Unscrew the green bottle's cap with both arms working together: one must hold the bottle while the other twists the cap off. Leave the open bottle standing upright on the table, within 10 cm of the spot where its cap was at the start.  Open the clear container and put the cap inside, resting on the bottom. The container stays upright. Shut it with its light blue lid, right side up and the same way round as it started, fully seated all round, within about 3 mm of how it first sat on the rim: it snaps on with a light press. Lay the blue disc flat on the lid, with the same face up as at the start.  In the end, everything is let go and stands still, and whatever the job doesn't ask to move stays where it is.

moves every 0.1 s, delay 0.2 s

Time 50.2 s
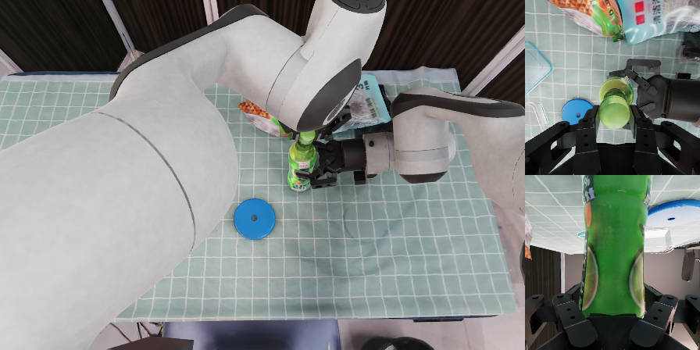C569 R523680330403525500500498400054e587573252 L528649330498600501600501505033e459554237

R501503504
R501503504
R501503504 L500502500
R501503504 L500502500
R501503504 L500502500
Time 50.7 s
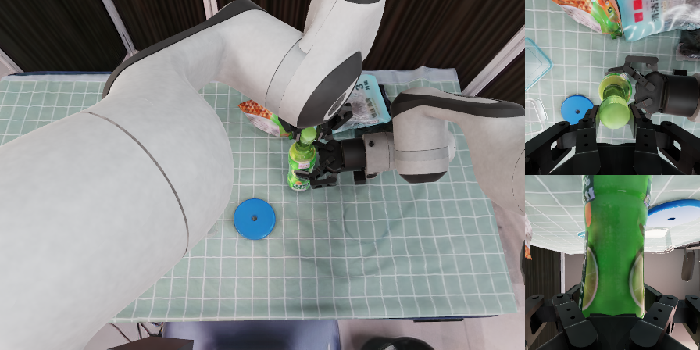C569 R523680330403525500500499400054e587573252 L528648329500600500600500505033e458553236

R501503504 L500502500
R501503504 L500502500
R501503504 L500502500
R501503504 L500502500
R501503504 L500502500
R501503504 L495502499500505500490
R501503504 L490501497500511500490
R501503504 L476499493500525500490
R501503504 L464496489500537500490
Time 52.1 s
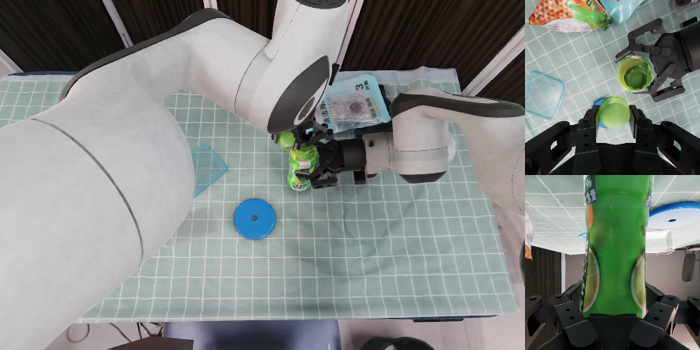C569 R523681331403526501499500400066e587573252 L516649326499600497587499451033e452550233

R540478497 L448517479504555499490
R536470496499499496496 L448518481504556499490
R529464497498499491500 L448517482505556499490
R495457504496499474485 L447516483505556500490
R463451510494500459489 L447515483505556500490
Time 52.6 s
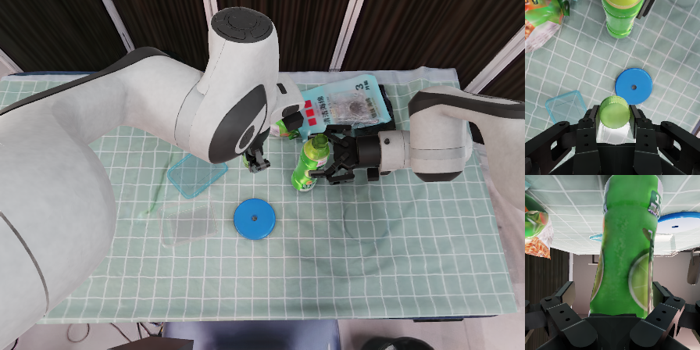C569 R534679335404527505495502400081e586571250 L496657317501600496526496404033e442546224

R433456516493501446490 L447515483505556500490
R414462515493501441500 L448515483505556500490
R432471503495501456500 L463509488506540501490
R444486502496503461500 L465512489506540501490
R477498499497504472500 L477506494506528501490
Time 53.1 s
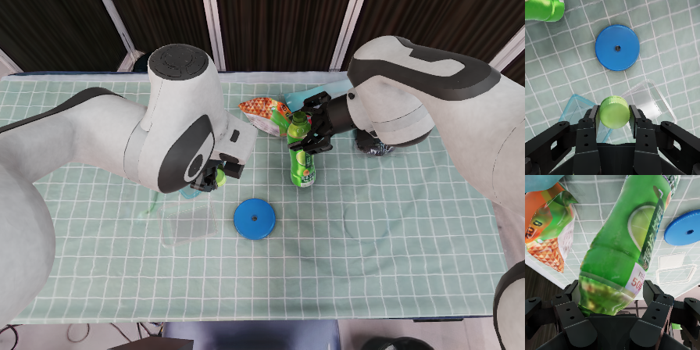C569 R517670345429571503495499400070e570561245 L479664312502600496464497407033e436545219

R485509508495505469500 L472511493505535501490
R490507510496505474500 L478507496505525501490
R481512515496505472500 L472513494505533501490
R473518517497505471500 L468519492505541501490
R481515513497505478500 L467521491505543501490
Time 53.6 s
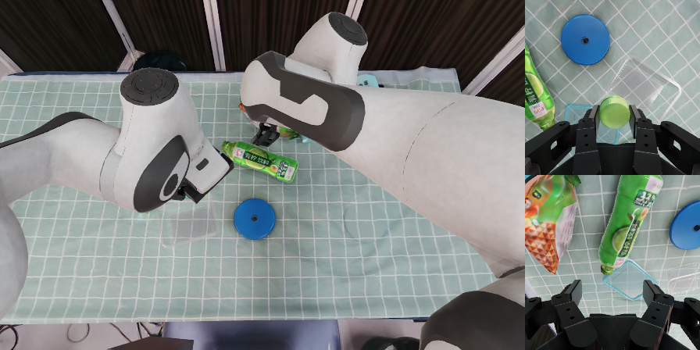C569 R499670347466594503493500400070e554560245 L470670308502600497428499431033e432544217

R491508508497504486500 L468521491504541501490
R506499506498504493500 L477515493504531501490
R518492504498504495500 L484509496504523501490
R521488502498504495500 L492502500504514501490
R518487499498503495500 L496499502504509502490
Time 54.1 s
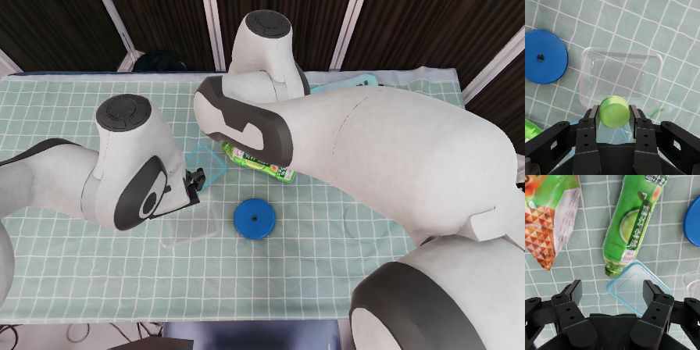C569 R490677350480598502492501400070e546565251 L460678304502600497405500468033e431545217

R512488497499503496500 L498497504504505502490
R506491495500502498500 L498496504504503502490
R503493493 L499496504504503501490
R502497493 L499496504504503501490
R501500493 L499497502503502501490
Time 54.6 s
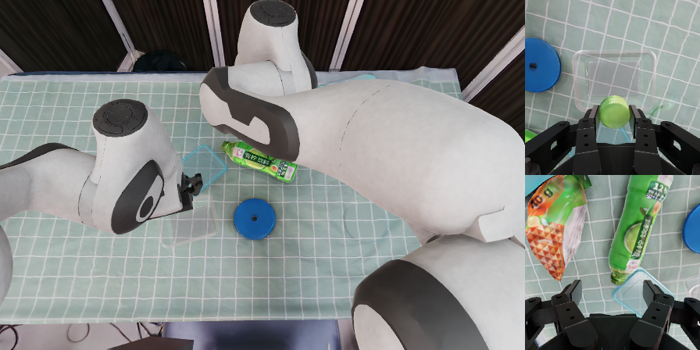C569 R494674352484599502489500401070e547565251 L459679304501600497403500475033e430545217

R501502495 L499497500
R500502497 L500498498
L500498498
hold
R499500503
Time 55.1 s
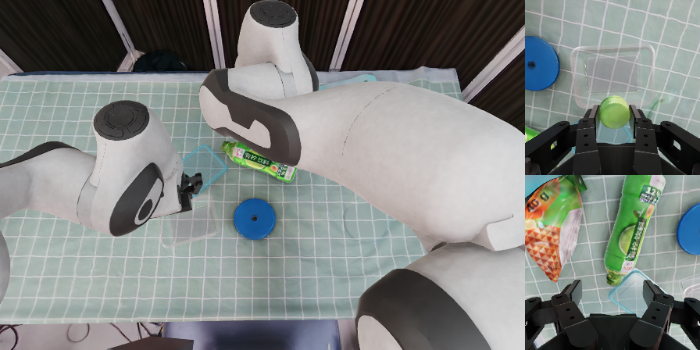C569 R495674350485599501489499401070e547563249 L458678305500600500402500478033e430545216

R499500503
R499500502
hold
hold
hold
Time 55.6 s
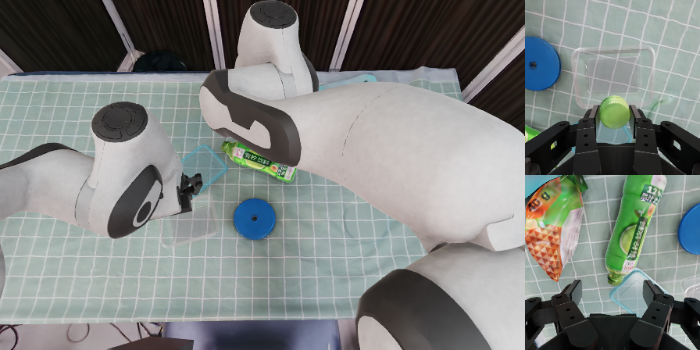C569 R495674350484599502488500401070e547563249 L458678304500600500403500477033e429544215

R503506497498502496500 L500505498
R506511494497505492500 L501509495500499500490
R513524486495511483509 L503521488500498500490
R519535479492516475509 L505531482500497500490
R519545477491517472515 L505541481500497501490
